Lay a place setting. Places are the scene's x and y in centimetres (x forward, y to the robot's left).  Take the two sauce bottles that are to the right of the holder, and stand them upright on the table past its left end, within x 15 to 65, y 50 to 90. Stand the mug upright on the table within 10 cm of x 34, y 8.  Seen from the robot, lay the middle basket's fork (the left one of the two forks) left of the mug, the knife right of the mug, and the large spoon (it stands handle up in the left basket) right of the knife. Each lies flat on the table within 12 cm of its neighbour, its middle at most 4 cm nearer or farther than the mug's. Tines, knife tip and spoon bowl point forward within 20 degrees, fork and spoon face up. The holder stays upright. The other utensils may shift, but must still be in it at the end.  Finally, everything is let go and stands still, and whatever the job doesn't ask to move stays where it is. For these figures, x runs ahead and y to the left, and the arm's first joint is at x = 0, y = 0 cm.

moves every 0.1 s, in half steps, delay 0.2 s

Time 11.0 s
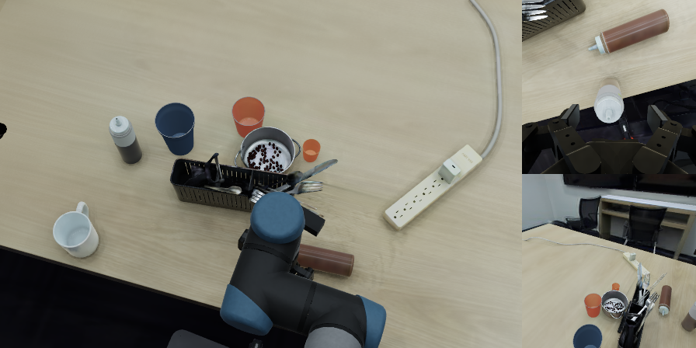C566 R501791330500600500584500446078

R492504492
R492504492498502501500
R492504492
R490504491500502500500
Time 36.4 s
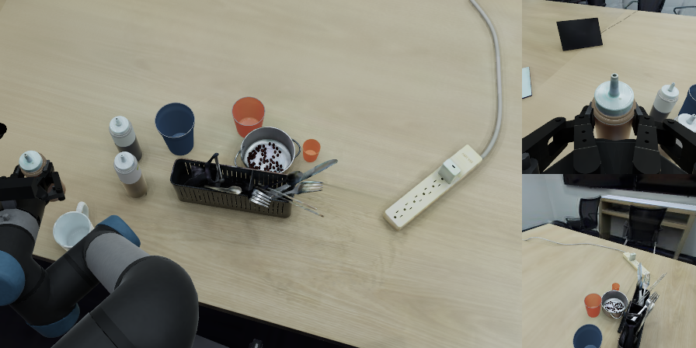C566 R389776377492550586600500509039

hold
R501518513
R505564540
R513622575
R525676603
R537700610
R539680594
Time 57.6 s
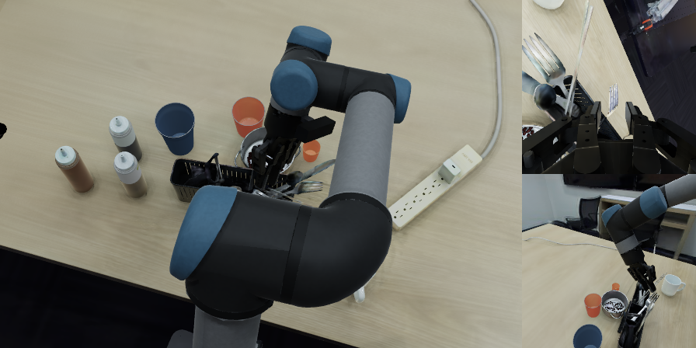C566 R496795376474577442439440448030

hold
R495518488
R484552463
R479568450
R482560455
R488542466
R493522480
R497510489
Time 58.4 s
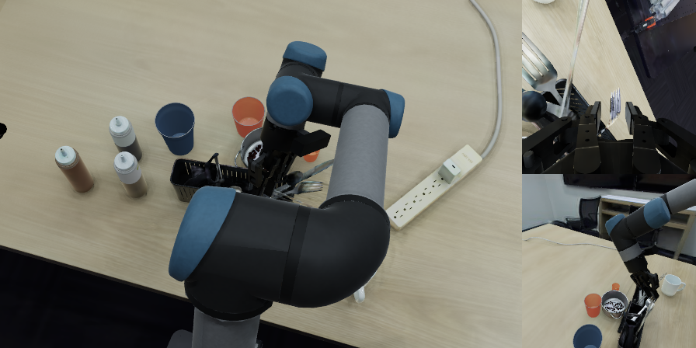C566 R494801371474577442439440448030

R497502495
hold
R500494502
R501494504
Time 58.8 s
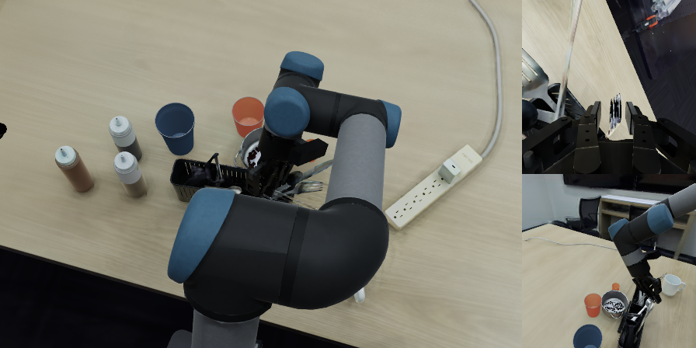C566 R494804369474577442439440448030

R501494504
R501496504
R501496502
hold
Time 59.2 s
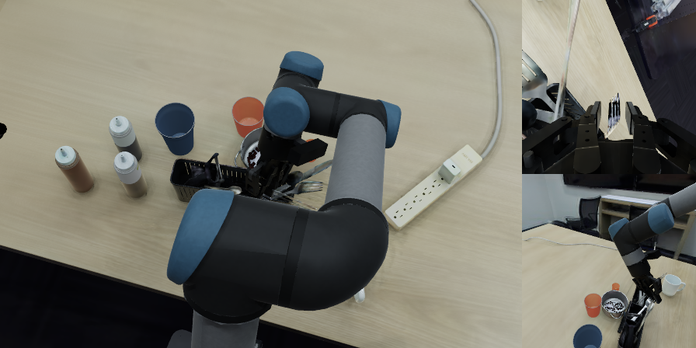C566 R494804369474577442439440448030

hold
hold
hold
hold
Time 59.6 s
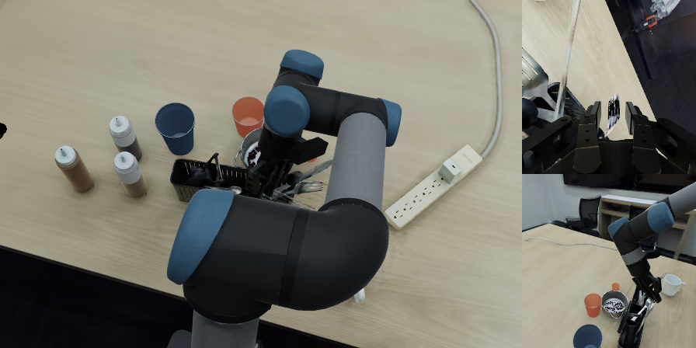C566 R494803369474577442439440448030

R500502500500500500470
R500502500500500500470
R500502500500500500470
hold
R500500500500500500485
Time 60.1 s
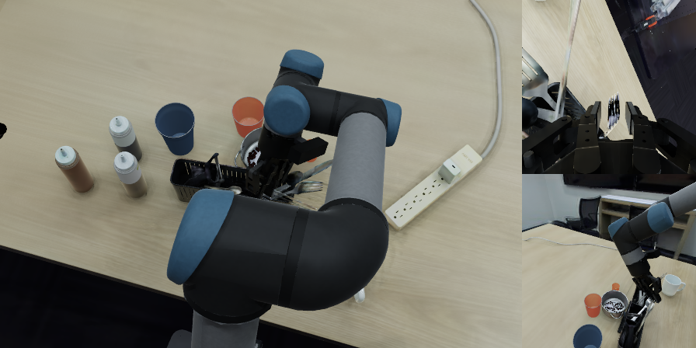C566 R494803369474577442439440448022

hold
hold
hold
R517462490
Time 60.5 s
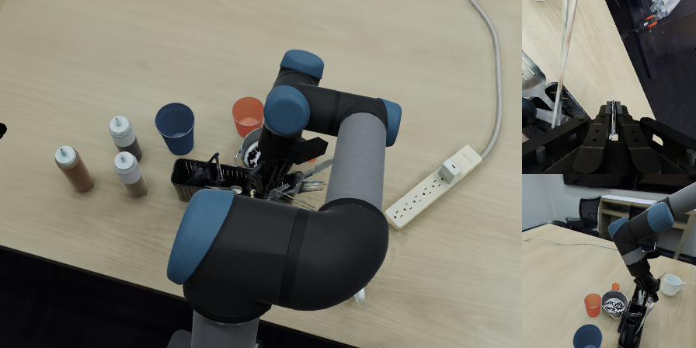C566 R494803369474577442439440448004

R550384465
R578308432
R571324437
R566330432
R543384451
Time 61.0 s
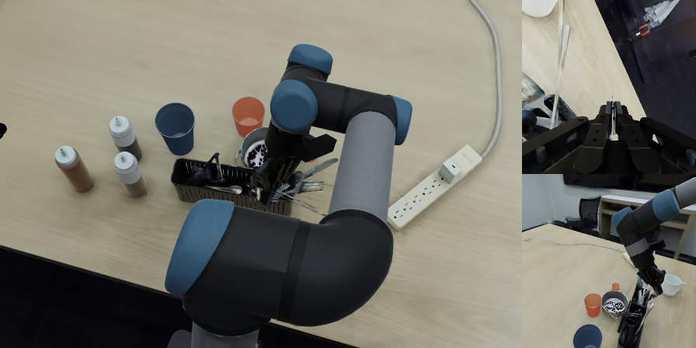C566 R498792366474577442439440448004

R528424468
R515458481
R509478490
R505488495
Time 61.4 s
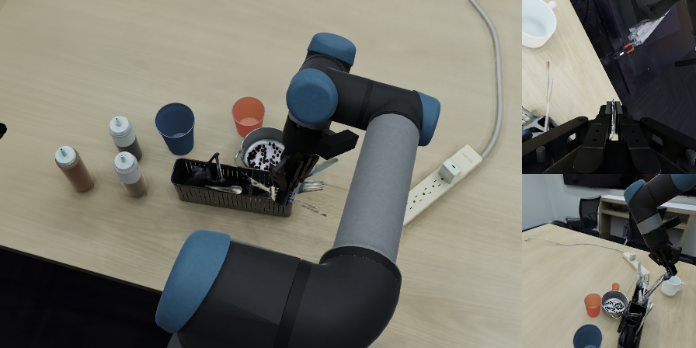C566 R504777359474577442439440448004

R502492499
R502496499
hold
hold
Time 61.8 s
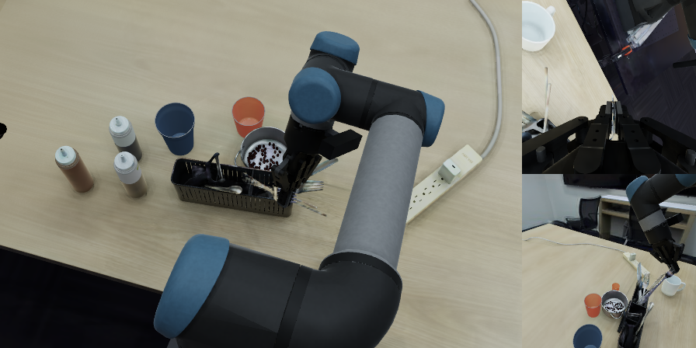C566 R505775358474577442439440448004

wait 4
R502502500503498503496
R506504501505494505496
R510506502508488510496
R514508501511484515496
R516510500514478520496
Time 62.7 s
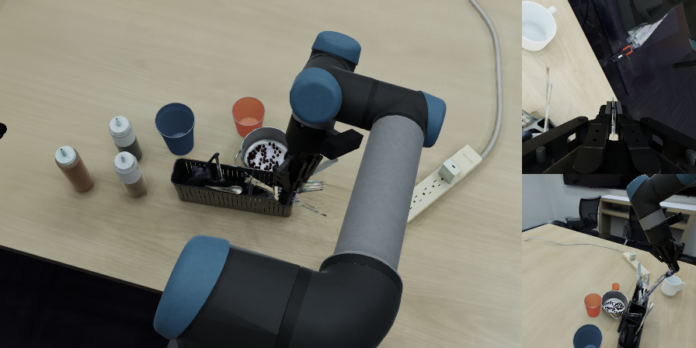C566 R505775359474578443440440446004

R521512499517474523496
R525514500521468526496
R529516499524464528496
R533516500527460531496
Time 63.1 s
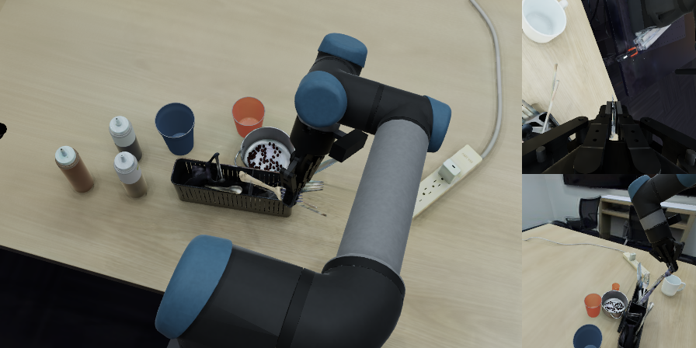C566 R508776359473579445450440438004

R537518499529456534496
R540518497532452537496
R542520498534450537496
R542520496536446538496
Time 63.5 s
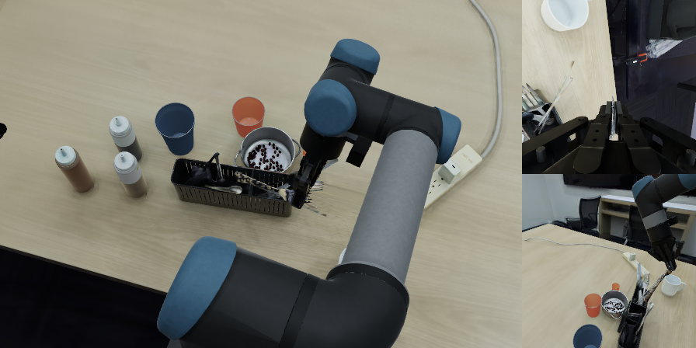C566 R511777359472581449466441427004

R544520496537444536496
R544520496539442536496
R547522495539440534496
R547522495541438535496
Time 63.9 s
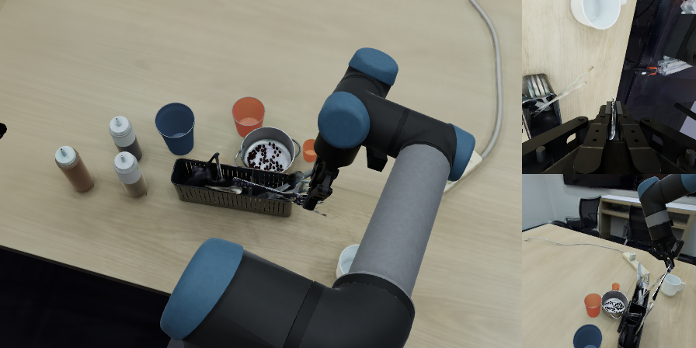C566 R517780359469584455495451413004

R547522493542438533496
R547520493542436531496
R547520491541436528496
R546518490541436526496
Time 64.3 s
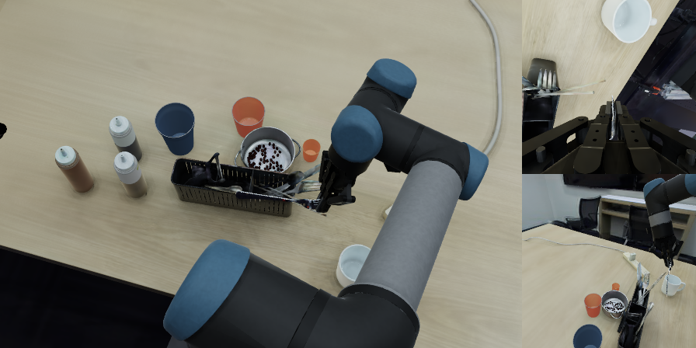C566 R523782358468586461525468408004

R544518490539438524496
R542518489538440522496
R541518491536442521496
R539516491535444519496
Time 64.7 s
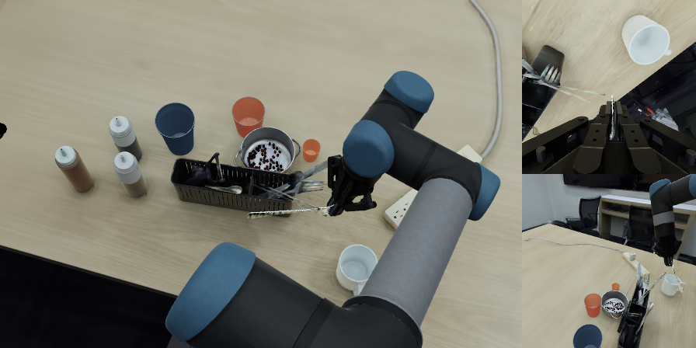C566 R528784358467589467548486414004

R535516490533446516496
R533514490532450514496
R529512491528454511496
R527510492524460510496
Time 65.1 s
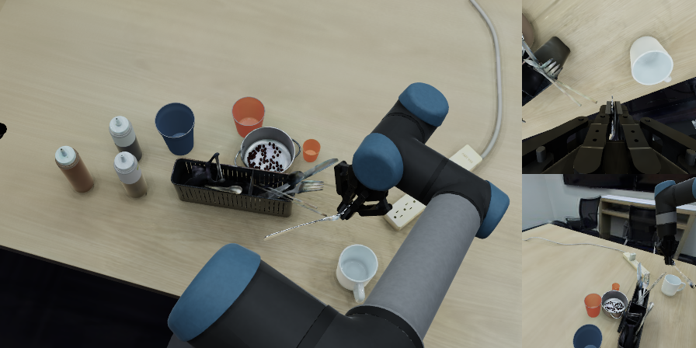C566 R534786357467591473570505429004

R523510491520464509496
R518508492517470506496
R514508493513476505496
R509506496509484504496
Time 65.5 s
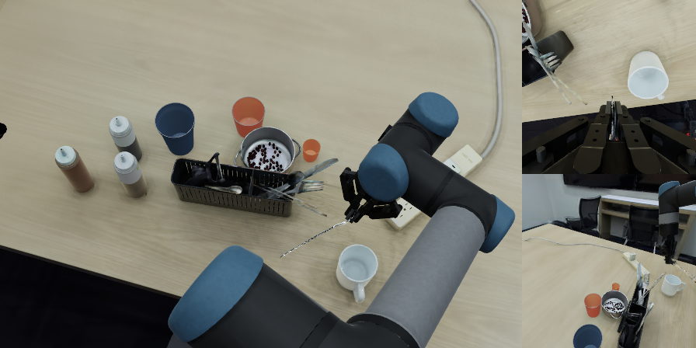C566 R537788356468592478581515444004

R505504497507490504496
R502502499503494503496
hold
hold
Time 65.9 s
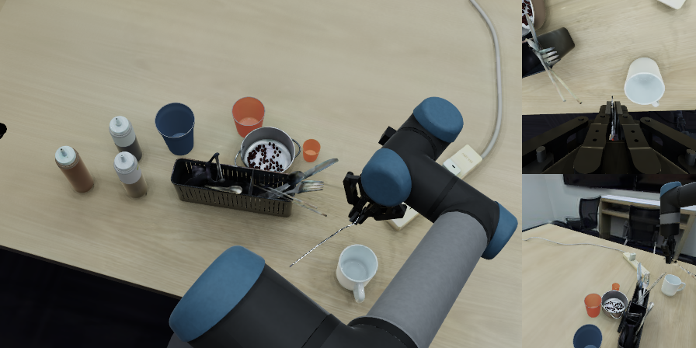C566 R539788355468592479585519451004

hold
hold
hold
R498512501501498502496
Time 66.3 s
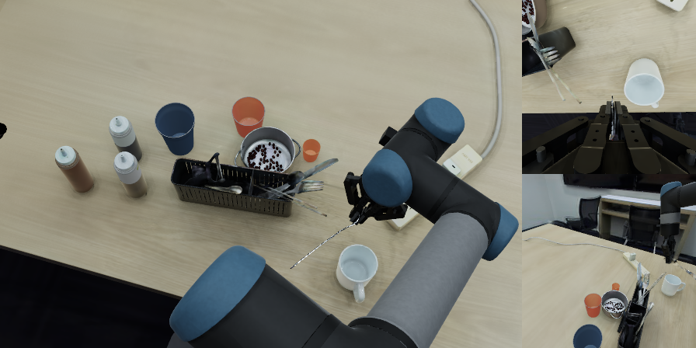C566 R539788355467592480586520453004

R499540514508492510496
R497582528516480518496
R496628542528470529496
R492666551538460538496
R485692554547452542496
R478702548553450544496
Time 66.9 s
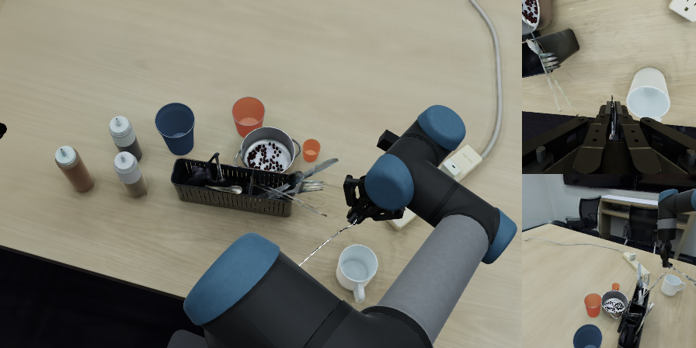C566 R538796358462591483587529460004

R472694541554454540496
R470670530549460535496
R475630519539470526496
R483586510527480517496
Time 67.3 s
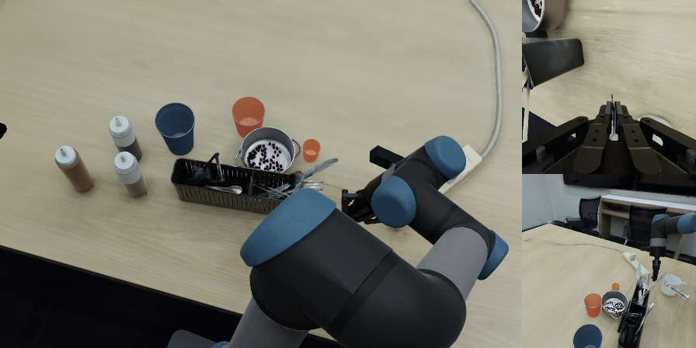C566 R536819364449586492586550486004

R488550505516488510496
R493526502509494504496
R498514501
R500508500
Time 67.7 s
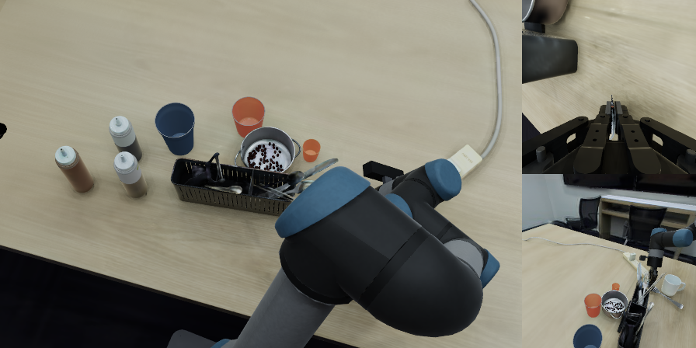C566 R534831366442582498582558501004

R500506500
R500504500
hold
hold
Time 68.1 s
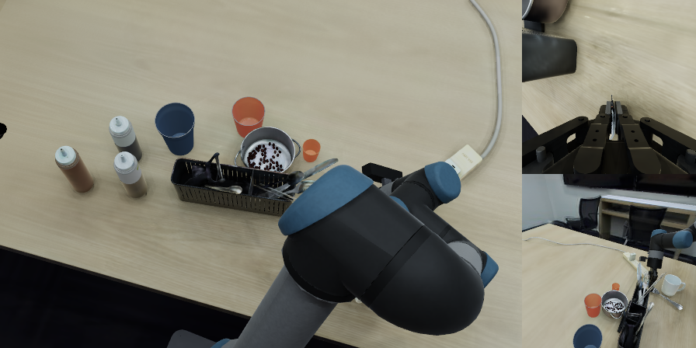C566 R533833366442581499581558503004

hold
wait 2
R500498500498500500514
R500498500498500500514
R500498500500500500514
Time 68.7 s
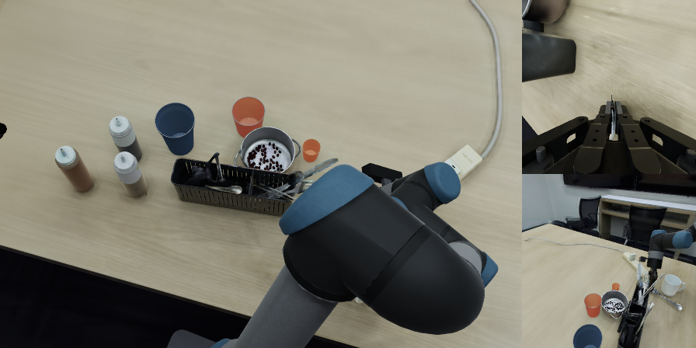C566 R533833366442581499581558503004

R500498500500500500514
R508490502
R514480501
R520470503500500500505
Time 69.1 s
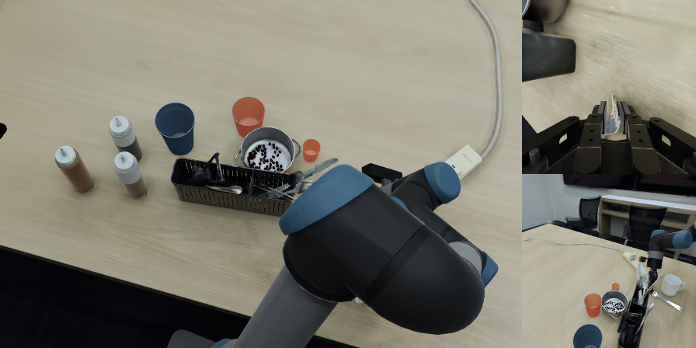C566 R533833366442581498581558502018

R526464502500500500505
R528460503500500500505
R531460501502500500518
R531460501502500500514
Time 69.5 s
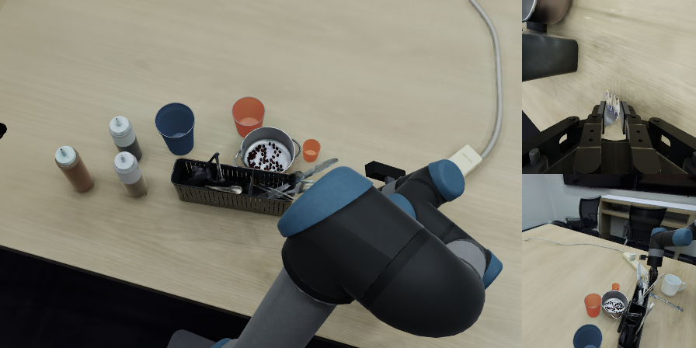C566 R535830366441581498581559502020

R524470502502500499514
R518478502500500498514
R512486501
R508492502
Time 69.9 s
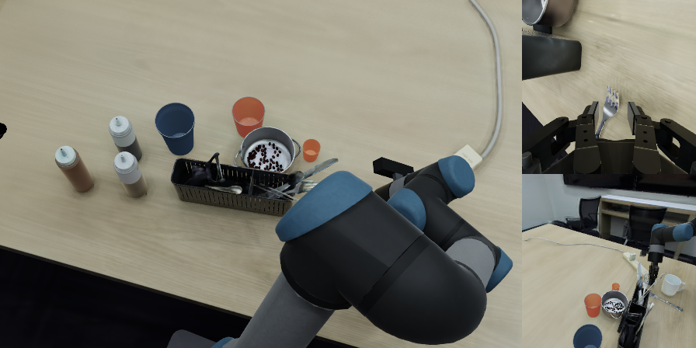C566 R538826366441581498581559502035

R506494501
R506496501
R504496501
hold
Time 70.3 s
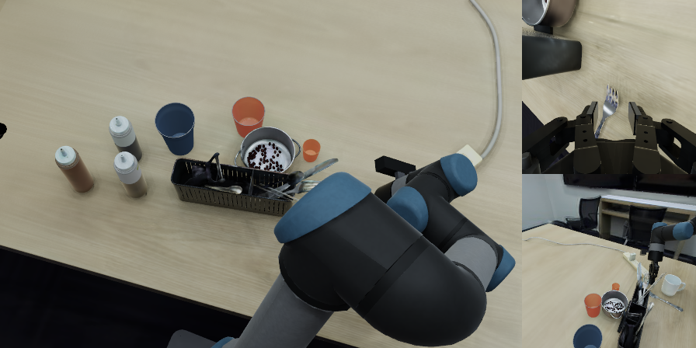C566 R539825366442581498581558502036

hold
hold
hold
hold
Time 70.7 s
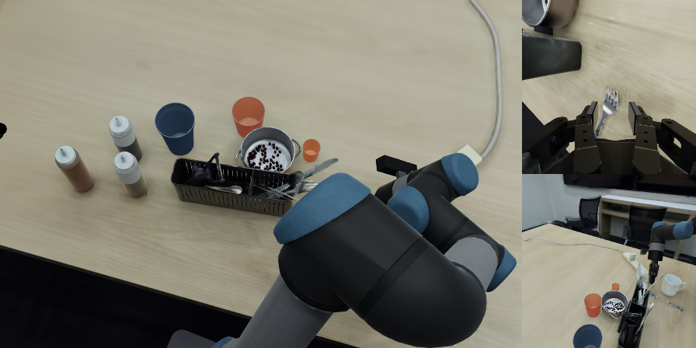C566 R539825366442581498581558502036

hold
R496490501499492496500
R485456501494468482500
R470404503490438465500
R458344504486410445500
R450294504483392432500
R448274504486392431500
R454298503489408442500
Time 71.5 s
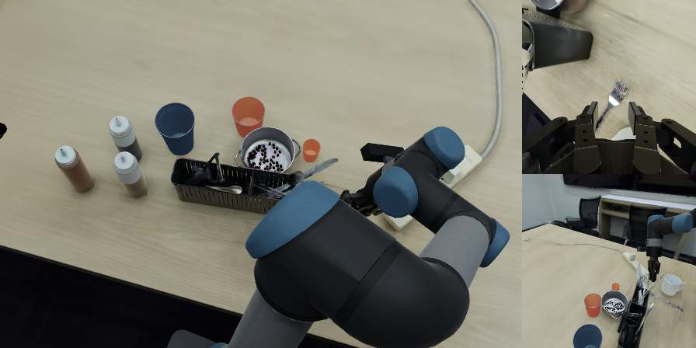C566 R537815366455588484586548518036

R467352502493436459500
R477406501496462474500
R487450501497480487500
R492476500499490494500
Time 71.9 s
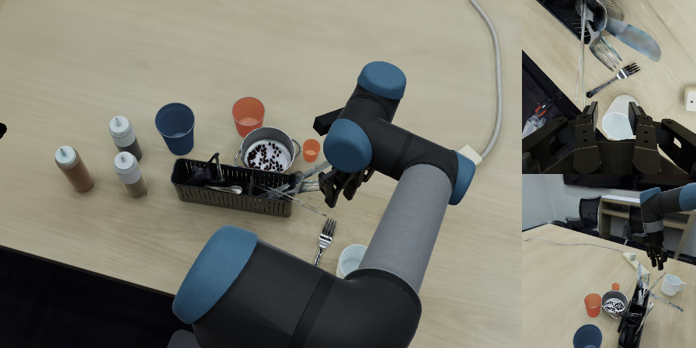C566 R532793367485594468583530548036

R496490501
R498496500
R498498500
hold
